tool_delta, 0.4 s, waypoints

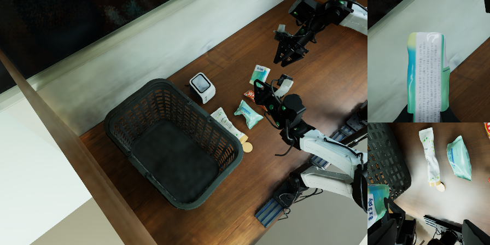R 369 729 627, -53 75 -39, 74 63 23, 56. L 274 743 543, -35 6 93, 77 59 25, 17. Camera 1011, -1 89 45, 100 1 0

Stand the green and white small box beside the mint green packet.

R491497487504498501499 L493543500499502507495
